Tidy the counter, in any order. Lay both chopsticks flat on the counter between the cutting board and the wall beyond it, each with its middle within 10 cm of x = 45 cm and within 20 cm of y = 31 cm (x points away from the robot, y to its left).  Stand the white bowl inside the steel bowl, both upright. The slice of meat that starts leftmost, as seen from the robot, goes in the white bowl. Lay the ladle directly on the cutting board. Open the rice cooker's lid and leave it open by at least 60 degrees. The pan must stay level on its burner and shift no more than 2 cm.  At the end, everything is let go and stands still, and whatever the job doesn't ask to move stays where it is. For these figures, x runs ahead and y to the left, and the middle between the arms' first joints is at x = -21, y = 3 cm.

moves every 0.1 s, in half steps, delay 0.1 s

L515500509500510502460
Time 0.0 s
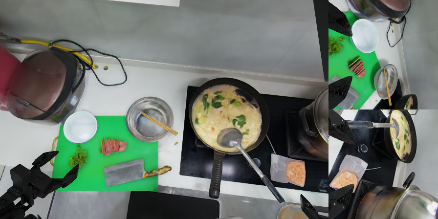C570 R631709253477559577596501528093e585689150 L413711281541558571588497452093e432690168

L529502518498520506460
L548504531499532510460
L562506540499540512472e426478530
L571506546497546512486e415474547
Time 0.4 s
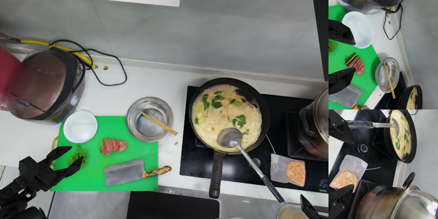C570 R631709253477559577596501528093e585689150 L420711286549560563579501438052e426688172

L573508544495548514494
L573506546497548514500
L573506546499548514500
L571508548497548514500
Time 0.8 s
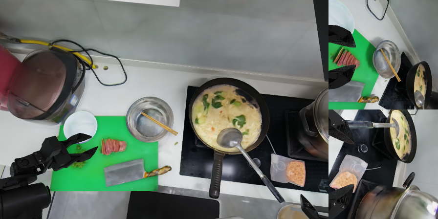C570 R631709253477559577596501528093e585689150 L436712296562567541550507413043e408682187

L571506548497548514500
L573506548497548514500
L571506546497548514500
L571506546497548514500
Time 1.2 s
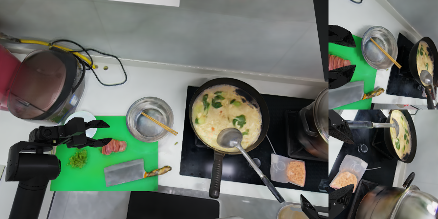C570 R631709253477559577596501528093e585689150 L449713305565573520521508403043e400677207

L569506548497548514500
L569506548497548514500
L569504550499546514500
L573504550499546514500
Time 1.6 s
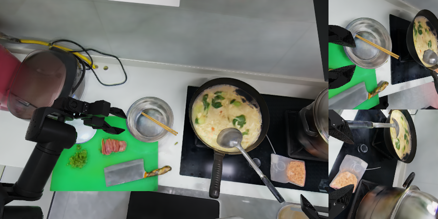C570 R631709253477559577596501528093e585689150 L463714314560580497486506401043e401671232

L575502552499548514500e573476622
L577504552499548512500e583464619
L571508550497546514500
L570540530497536512500
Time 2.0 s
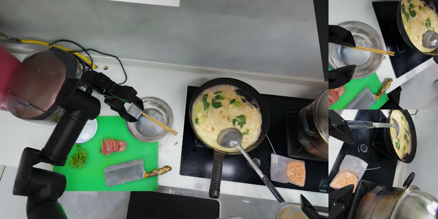C570 R631709253477559577596501528093e585689150 L477716323547585477452502412043e416668255

L571566512498526508500
L546568495498512504500e537494522
L527552488e508494508
L500528492
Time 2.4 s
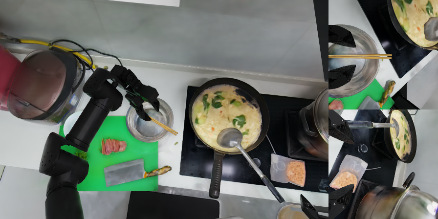C570 R631709253477559577596501528093e585689150 L489728325539587470439500420043e430666265

L496510496
hold
hold
hold
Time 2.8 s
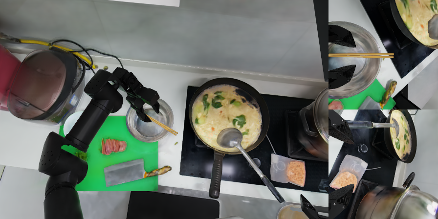C570 R631709253477559577596501528093e585689150 L489729325539587470439499421043e430666265

hold
L510522493
L521544487
L525556478498502502489
L525556478498502502489
L521542485500502500492
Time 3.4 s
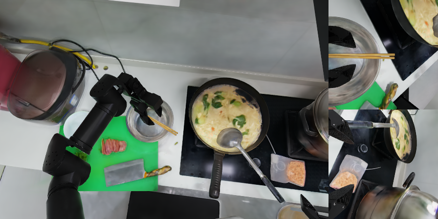C570 R631709253477559577596501528093e585689150 L493737323538587470439499421038e432668264

L515532487e504500502
L508516494500500500467e498494504
L496506496500500502467
L498500500500500500478
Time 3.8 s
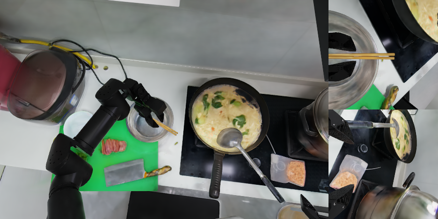C570 R631709253477559577596501528093e585689150 L495742321538587470439499421013e433669264

L502500500500500500488
L502500500500500500488
L502500500500500500488
L502478500
L502456500
L500428502
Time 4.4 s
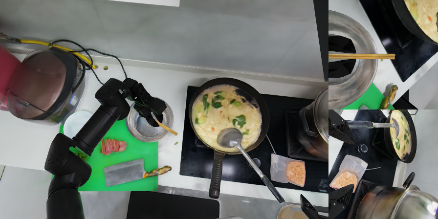C570 R631709253477559577596501528093e585689150 L495740320538587469439498421013e432668264

L498414504
L500426506
L500446506
L500474502e488476509
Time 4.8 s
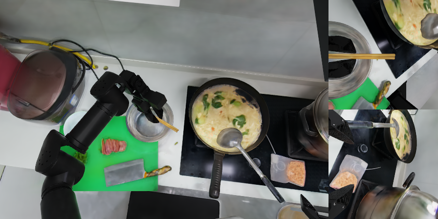C570 R631709253477559577596501528093e585689150 L495726321538587469439499421013e428665265

L500488502e492482506
L494500500
hold
hold
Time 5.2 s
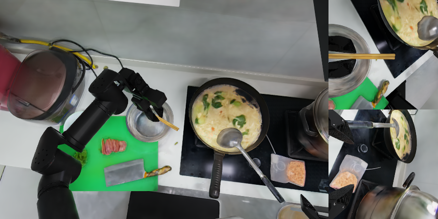C570 R631709253477559577596501528093e585689150 L495723321538587470439499421013e425662265

L479500515504492504490
L462498530508484508490
L437494550513474509490
L424490563517468511490
L410488573521464515490
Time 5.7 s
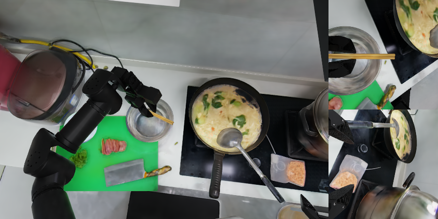C570 R631709253477559577596501528093e585689150 L484723330536592484453502412013e421660263

L410486575521462515490
L410486575521462513490
L408486576523462513490
L408488576521460515490
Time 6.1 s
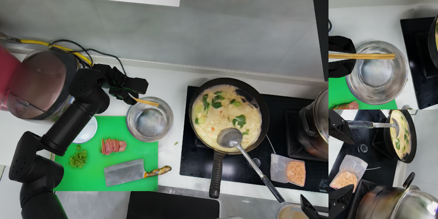C570 R631709253477559577596501528093e585689150 L467721344528596504476512404013e415658261

L410492573521460515490
L422520569519466511490
L427548560515472511490
L452578537508480508490
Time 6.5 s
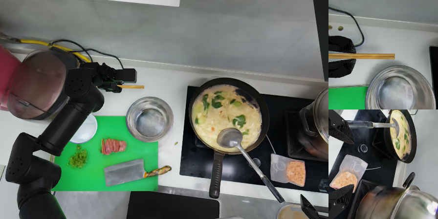C570 R631709253477559577596501528093e585689150 L449722360515596525500525403013e415658261

L475596518502490504490
L488604505
L492602502
L496590500
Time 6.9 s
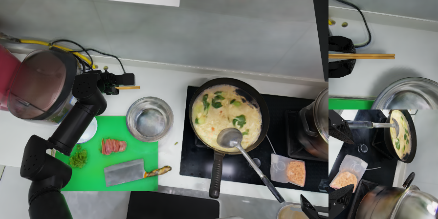C570 R631709253477559577596501528093e585689150 L444740364510595529505528404013e421663262

L498578498
L500556498
L500540498e524518501
L500520498500500498514
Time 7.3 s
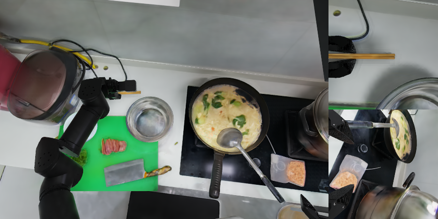C570 R631709253477559577596501528093e585689150 L443754365510595528505528404013e427666263

L502508498500498496514
L500500500500498498512
L500500500500498500505
hold
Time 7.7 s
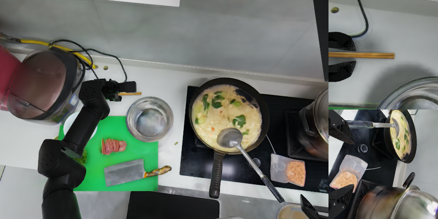C570 R631709253477559577596501528093e585689150 L443756364510595528505528404025e428668263

hold
hold
hold
hold
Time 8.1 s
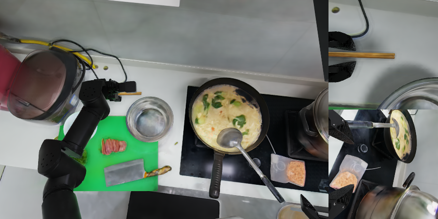C570 R631709253477559577596501528093e585689150 L444756364510595528506528404025e428668263

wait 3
L498474500
L498450498
L494412498
L492390496
L485376489504504500500
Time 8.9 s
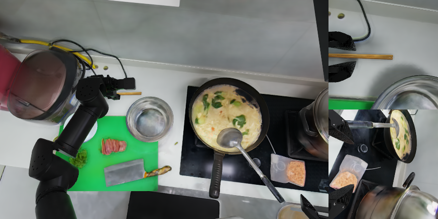C570 R631709253477559577596501528093e585689150 L443744363510596527506526404025e422665261

L479374477504506500500
L459402444506510502517
L445428421508514504517e405478417
L430470396506516506512e402472396
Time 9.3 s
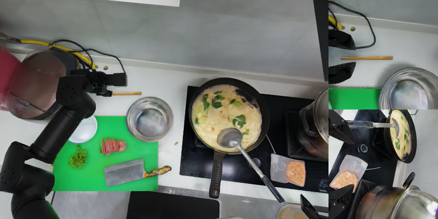C570 R631709253477559577596501528093e585689150 L438722355512595530501530405033e407658252

L429490392506518506500
L423500388504518508500
L423500388504518508500
L421502386504518508500
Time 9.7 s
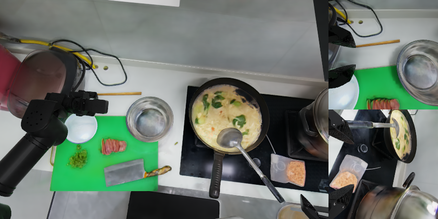C570 R631709253477559577596501528093e585689150 L425719334514593533488535407041e389645232

L417502385505518510500
L415506379503518512500
L414510375501518510500e526350460
L423528388498514508500e525404475
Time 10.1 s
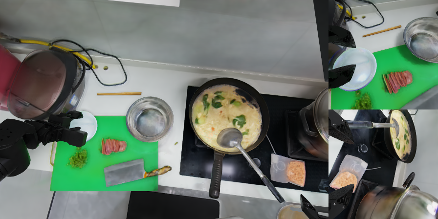C570 R631709253477559577596501528093e585689150 L412718313516591538473541413041e385612218

L426544402498508508500
L452550435
L466548460
L485528485
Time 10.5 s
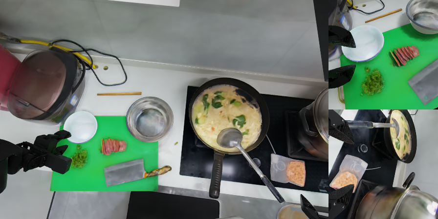C570 R631709253477559577596501528093e585689150 L400727297514592537467540415041e387601215

L493512490
L496500498
L496500498
L496500498
L496500498
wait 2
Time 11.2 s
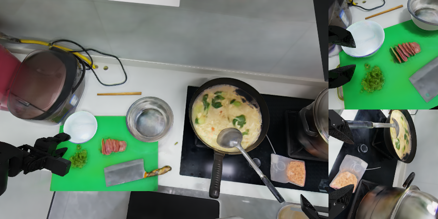C570 R631709253477559577596501528093e585689150 L399728296514592537467539414041e387603216

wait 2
L502522508500502500500
L507544516
L513552517500500498487
L513548519500500498487
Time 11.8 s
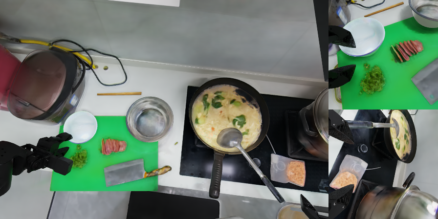C570 R631709253477559577596501528093e585689150 L400733298515592537466539415040e386608217

L509536517500500500490
L509528514
L504514508500500500470
L502504502500500500471
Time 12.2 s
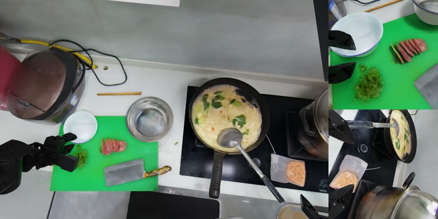C570 R631709253477559577596501528093e585689150 L401740300515592537466539414024e384615219

L500500502500500500481
L502500502500502500495
L502500502500502500495
L502500502500500500495
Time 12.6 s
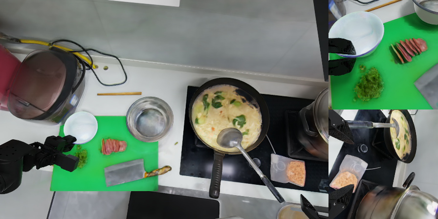C570 R631709253477559577596501528093e585689150 L401741301515592537466539415006e384616219

L504482500
L506462500
L508436504
L508420506
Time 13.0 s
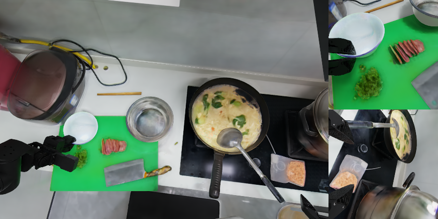C570 R631709253477559577596501528093e585689150 L402736300515592536467539414006e385612218

L510416505
L510418507
L508436508
L506450508
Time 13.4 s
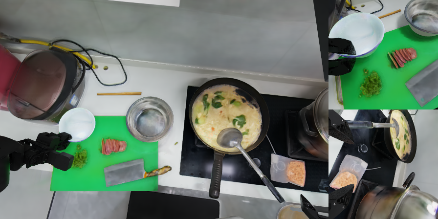C570 R631709253477559577596501528093e585689150 L403720300515592536466539414006e388601215

L504472506
L504486506
L504494504
L502494504
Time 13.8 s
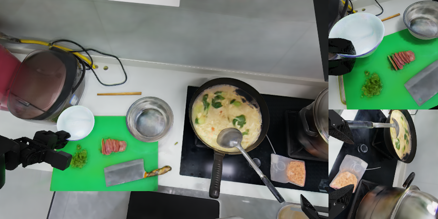C570 R631709253477559577596501528093e585689150 L404718300515592536466539414006e389598214

L500494506
L500494506
L500496504
L500496504
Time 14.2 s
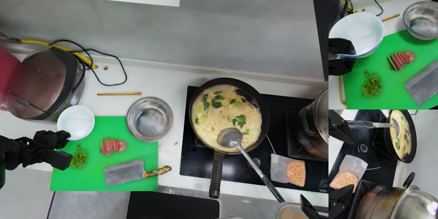C570 R631709253477559577596501528093e585689150 L404717300515592536466539414006e389598214

hold
hold
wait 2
L524498505
L551496509
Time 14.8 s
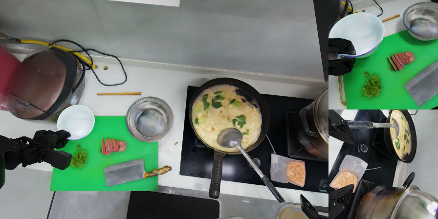C570 R631709253477559577596501528093e585689150 L404717300514592537466539414006e389598214

L593492515
L617490519
L635488520
L641490520
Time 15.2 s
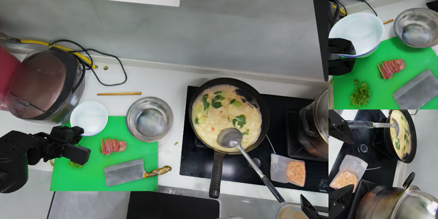C570 R631709253477559577596501528093e585689150 L421715304513592537467539414006e387603216

L644488522
L644486524502504496495
L629490520502504494495
L597490512502500492495
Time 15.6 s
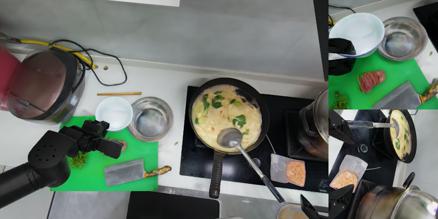C570 R631709253477559577596501528093e585689150 L445713309511593536464538415006e385627225

L605492514501498490495
L624494523
L645504519500504494495
L607540512
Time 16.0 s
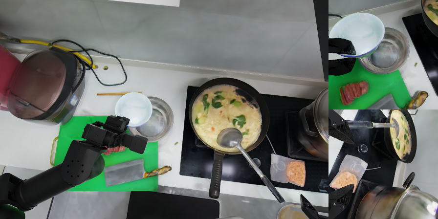C570 R631709253477559577596501528093e585689150 L466712313513592537467539414006e395661232

L573572508
L530596498
L514598493e521542475
L502586492e514534473
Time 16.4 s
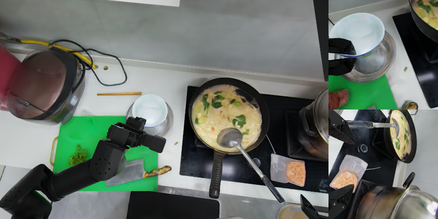C570 R631709253477559577596501528093e585689150 L478725315515591538466541415006e405673237

L504572492
L502546498
L504536494
L506518496500500500516
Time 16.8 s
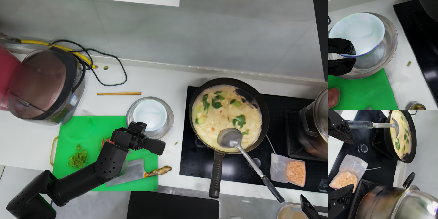C570 R631709253477559577596501528093e585689150 L477738315515592537466540415006e407677233

L506508494498500500516
L506504494498500500513
L506504492498502500506
L506506492
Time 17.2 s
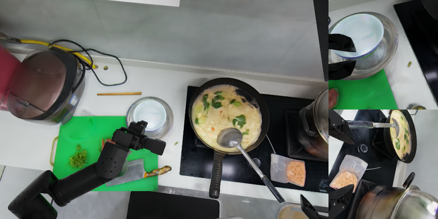C570 R631709253477559577596501528093e585689150 L478739316515591538467540415019e407678233

L504506492
L502504494
L502504496
L502504496
hold
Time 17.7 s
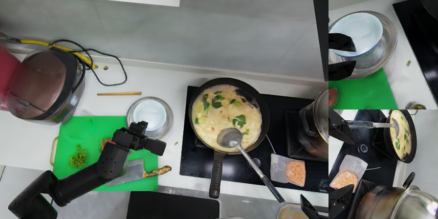C570 R631709253477559577596501528093e585689150 L478739315515592537466540415021e407678233

hold
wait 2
L497478490
L493456482
L483430477502498498500
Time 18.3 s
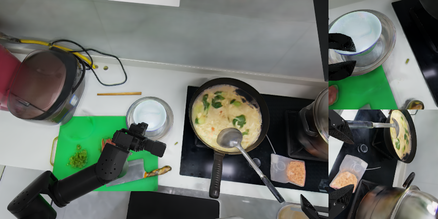C570 R631709253477559577596501528093e585689150 L478737313515592536466539414021e406677233

L474416471500496498500
L442436469490488493540
L412458473483480487540
L383478483479472487540
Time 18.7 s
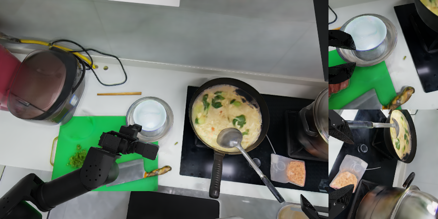C570 R631709253477559577596501528093e585689150 L468725304518594528475532409048e397667228

L375490485475470487540e449438443
L369498488475468487533e462448440
L369500490475468485521
L371512490475468487509
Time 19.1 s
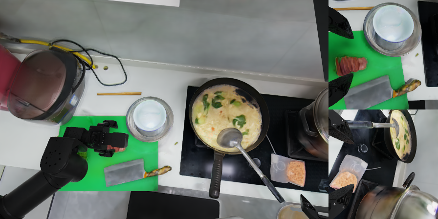C570 R631709253477559577596501528093e585689150 L448725299524596514494516402087e389658218

L375524487473468488500
L415554489481478489500
L450576497490486495500
L484572493494492496500
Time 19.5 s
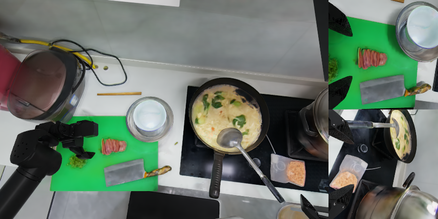C570 R631709253477559577596501528093e585689150 L428733297530595504512501401092e388658212

L496554496
L500526500
L498508502
L498498506
